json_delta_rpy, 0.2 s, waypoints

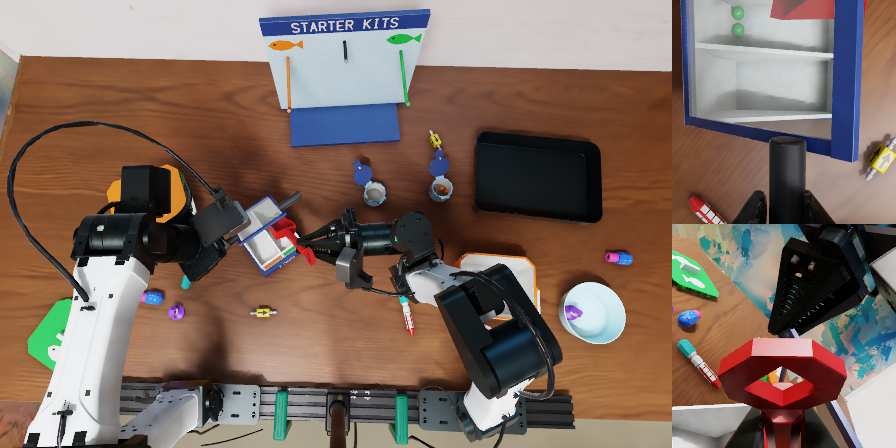R 283 68 177, -12 99 3, 67 6 74, 13. L 278 212 174, 16 -31 -94, -79 -62 7, 13. Camera 145 6 874, 25 1 -97, 3 -100 0

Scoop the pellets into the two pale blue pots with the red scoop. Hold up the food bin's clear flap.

{"right": {"position": {"x": -6.7, "y": 4.3, "z": -14.5}, "rotation": {"roll": -1.1, "pitch": 1.9, "yaw": 1.1}, "grip": 0.00}, "left": {"position": {"x": 0.2, "y": 0.2, "z": 0.2}, "grip": 0.09}}
